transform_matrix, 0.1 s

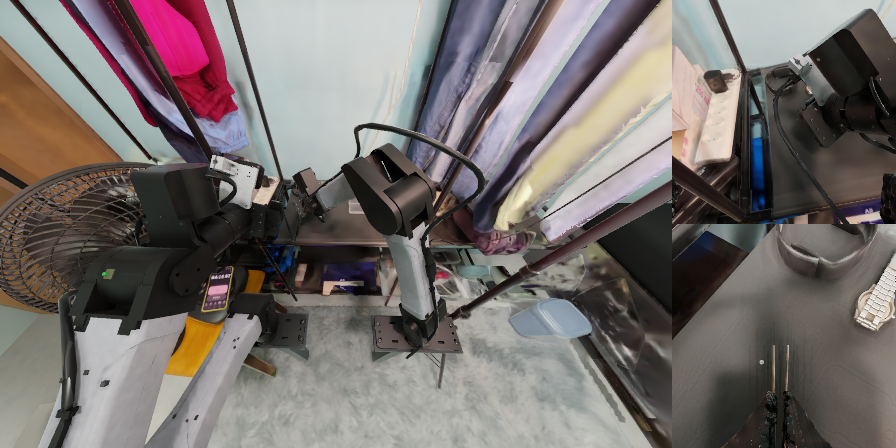R 423 140 51, 62 38 -68, 53 -85 1, 6. L 202 181 280, 90 -4 -43, -13 -97 -19, 94. Camera -96 -4 564, 64 3 -77, 3 -100 -2
right matrix: 0.578 0.527 0.623 0.423 0.367 -0.850 0.378 0.140 0.729 0.010 -0.685 0.051; gripper: 0.006
left matrix: 0.411 -0.133 0.902 0.202 -0.230 -0.972 -0.038 0.181 0.882 -0.192 -0.431 0.280; gripper: 0.094

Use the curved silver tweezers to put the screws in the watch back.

right matrix: 0.580 0.550 0.601 0.420 0.382 -0.835 0.395 0.148 0.719 0.001 -0.695 0.048
left matrix: 0.413 -0.133 0.901 0.202 -0.230 -0.972 -0.038 0.181 0.881 -0.192 -0.432 0.279
